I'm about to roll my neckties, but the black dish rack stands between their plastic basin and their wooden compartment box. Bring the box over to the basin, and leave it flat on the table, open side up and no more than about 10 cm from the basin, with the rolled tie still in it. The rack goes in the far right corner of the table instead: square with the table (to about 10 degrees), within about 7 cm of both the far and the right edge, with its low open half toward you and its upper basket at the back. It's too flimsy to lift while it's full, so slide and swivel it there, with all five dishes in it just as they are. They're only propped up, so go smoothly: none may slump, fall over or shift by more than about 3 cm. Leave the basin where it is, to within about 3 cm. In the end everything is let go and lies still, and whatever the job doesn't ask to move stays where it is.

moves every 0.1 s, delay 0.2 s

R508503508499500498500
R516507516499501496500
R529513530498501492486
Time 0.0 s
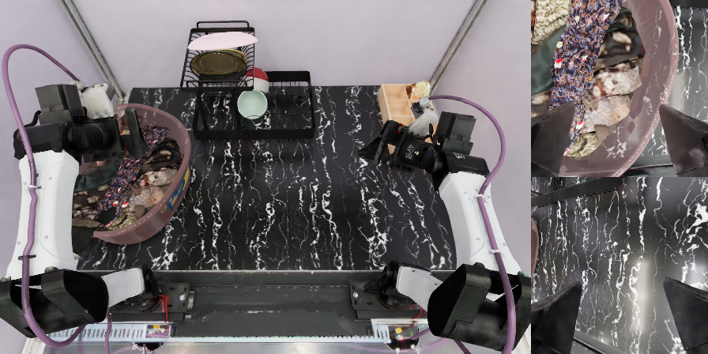C560 R564663363456557569584554508087 L414649360509574567599485504088

R541511543500501488486
R551507555503501483479
R556507560505501481489
R559509563506501479482
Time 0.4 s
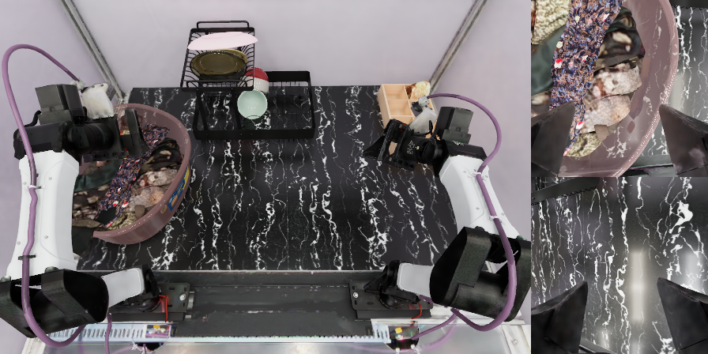C560 R574671373462566565587549502067 L414649360509574567599485504088

R562510565506501479489
R563510566506501478482
R564509566507501478489
R563508564507501478487
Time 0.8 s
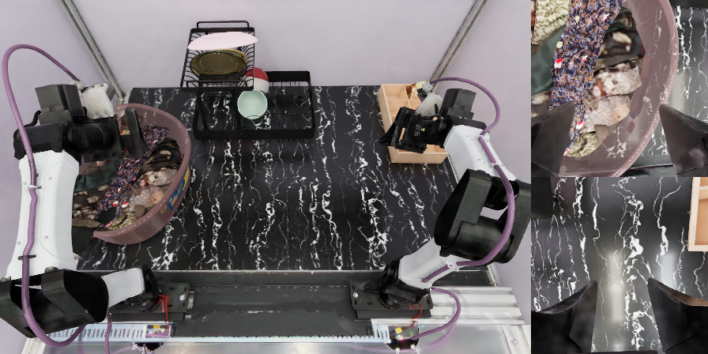C560 R588678388472571564593537500051 L414649360509574567599485504088

R563508563507501479494
R561508561506501480495
R559508558506502480500
R551506551506502482500
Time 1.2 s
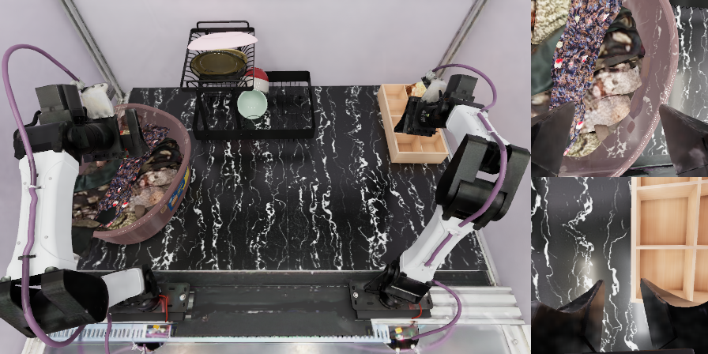C560 R606687408486574566598520499038 L414649360509574567599485504088

R545504544506501484500
R536498534506501487500
R531494528506501489500
R522490519505501491500
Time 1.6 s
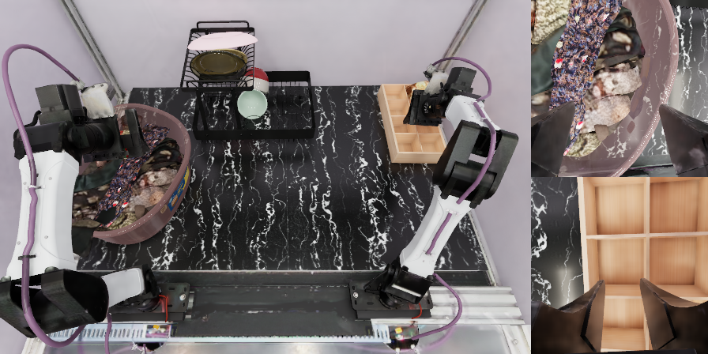C560 R617693418495575566600509498038 L414649360509574567599485504088

R516488515505500493500
R511487512505500495500
R509488511505499496500
R509488511505500496500
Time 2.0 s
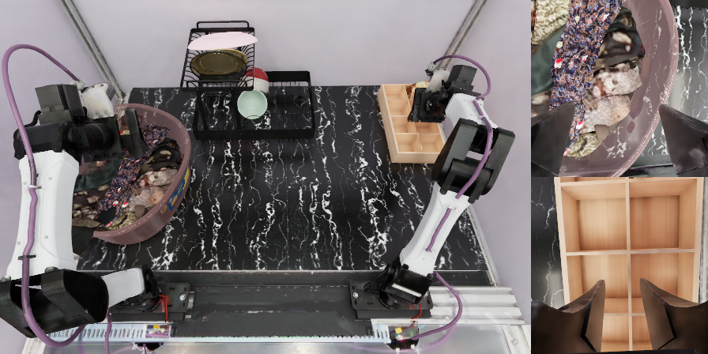C560 R619693420498574567600505497038 L414649360509574567599485504088

R509488511505500496500
R508489510504500497500
R506493507503500498500
R504497503
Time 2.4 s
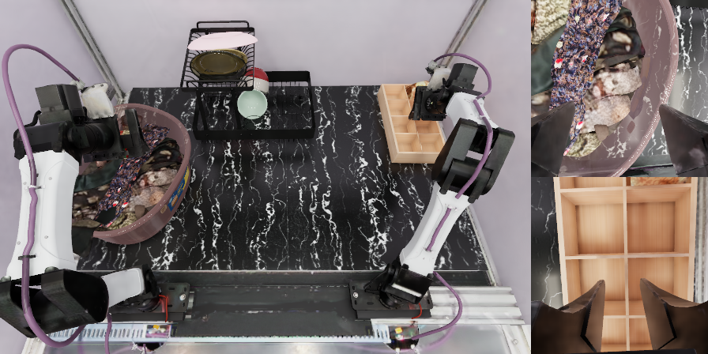C560 R621690423499572569600503498038 L414649360509574567599485504088

hold
R500502499
R499502499
R499502499
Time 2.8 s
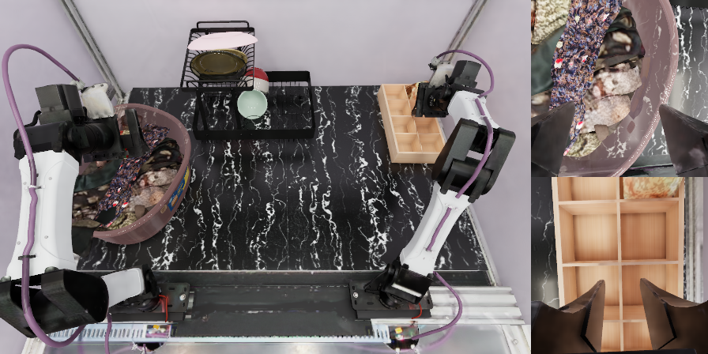C560 R622689423500571570600502498038 L414649360509574567599485504088

R499502499
R499501499
R499501499
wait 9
R499507499
R498513499
R498524498500499500500
R497533498
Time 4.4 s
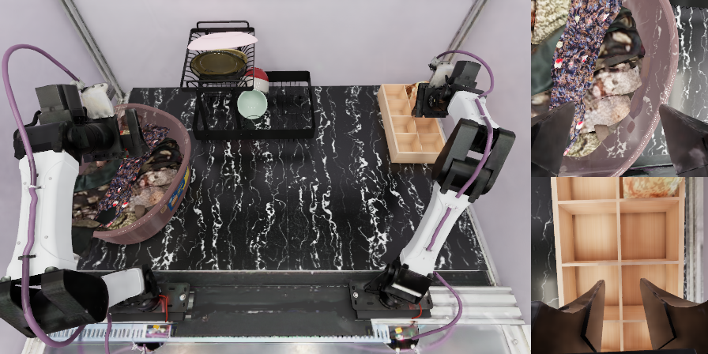C560 R622691423500571570600502498038 L414649360509574567599485504088

R497534499500498500500
R498532501
R499525503
R499521504502498499500
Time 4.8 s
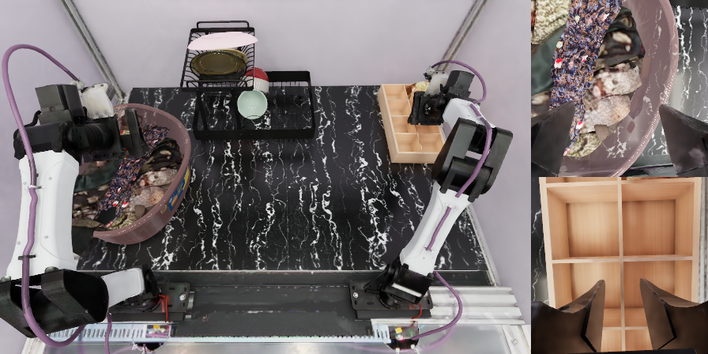C560 R621700422499573568600503498038 L414649360509574567599485504088

R499518505502498499495
R499518504502498499495
R498517503501498500495
R497516502
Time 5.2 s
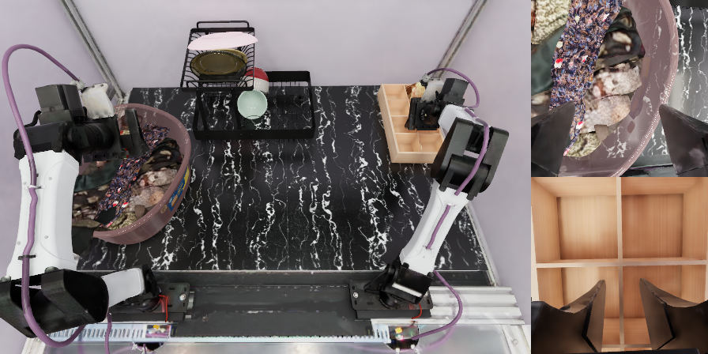C560 R621705422500572569600502498033 L414649360509574567599485504088

R497511502501499500467
R497507501501499500467
R497504500501499500478
R496504500
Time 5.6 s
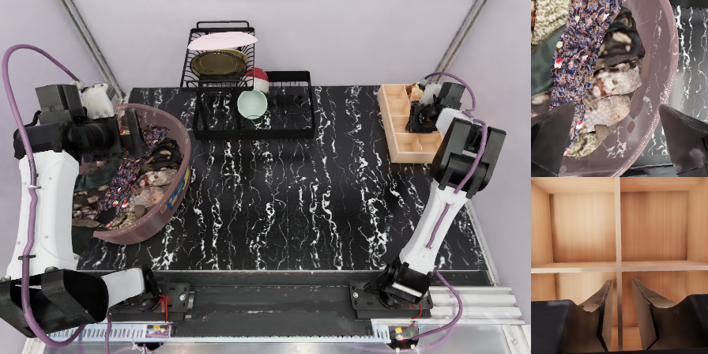C560 R622708423500572569600502498004 L414649360509574567599485504088

R496504500
R496503500
R496494499
R496485498
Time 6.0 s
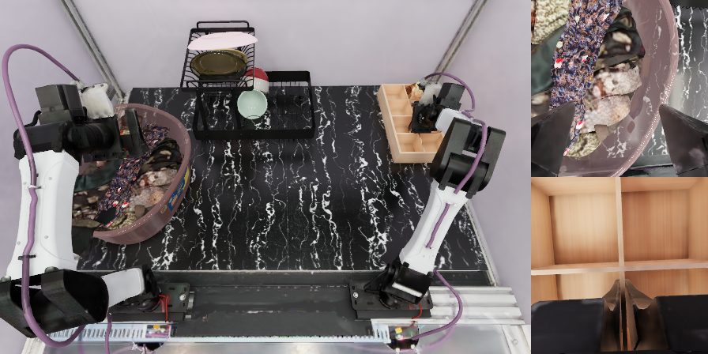C560 R622708423500571570600501498004 L414649360509574567599485504088

R496475498
R497465498
R497456498
R497448498
R497445499
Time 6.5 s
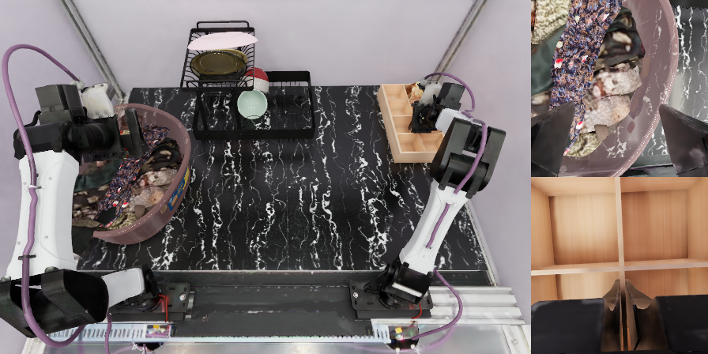C560 R622707423500573568600502499004 L414649360509574567599485504088

R498442500
R499445502504499500496
R500447504506499499496
R500449507507499498496
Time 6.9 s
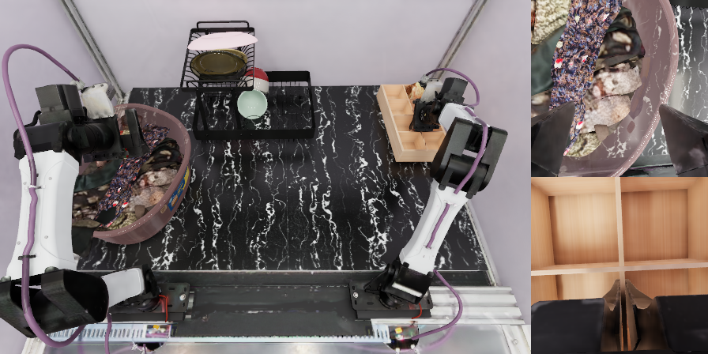C560 R621705421498576565600503499004 L414649360509574567599485504088

R500451508508499498496
R500451508508499498496
R501451508508500498496
R501453509508499498496
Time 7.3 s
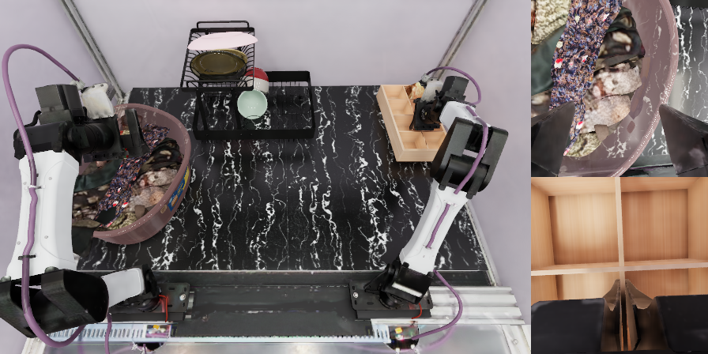C560 R621704420498577564600504499004 L414649360509574567599485504088

R502456512510499497496
R503463514510499497496
R503477511508500498496
R502492508505500499496
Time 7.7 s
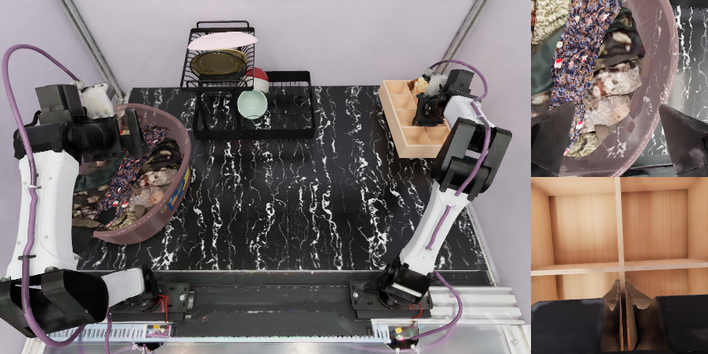C560 R621694421498575566600503499004 L414649360509574567599485504088

R502505505
R501510502
R501510501
R500511500
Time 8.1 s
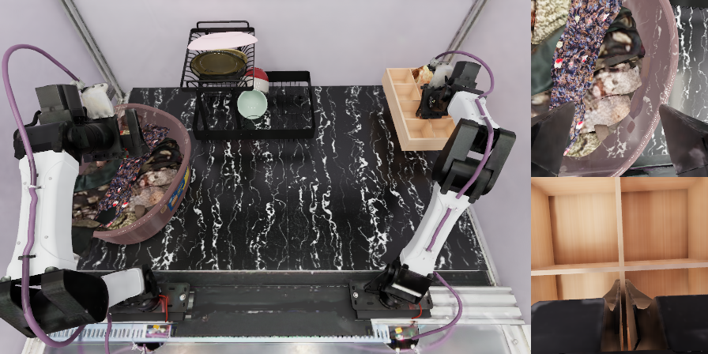C560 R621689423499571570600502500004 L414649360509574567599485504088

R500512499
R499512498
R499513497497500501496
R499513497497500501496
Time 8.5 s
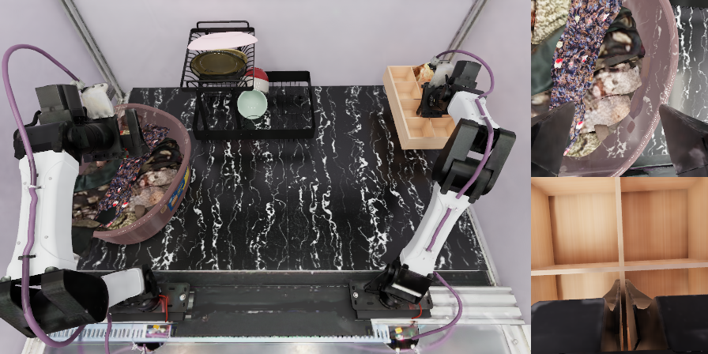C560 R621689424499570571600501500004 L414649360509574567599485504088

R499513497497500501496
R499512497497500501496
R499511497
R499508498
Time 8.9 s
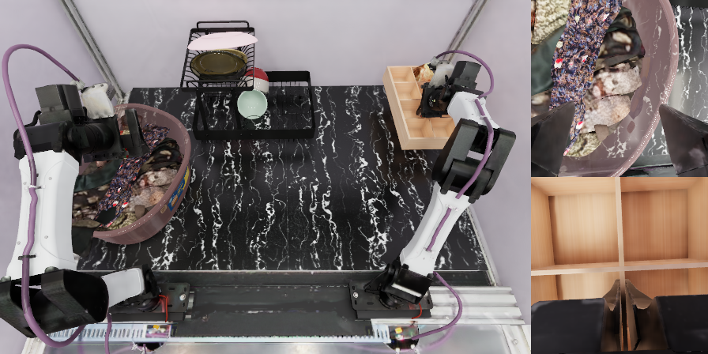C560 R621690423499571571600502500004 L414649360509574567599485504088

R500503498
hold
R501498500
R500498500
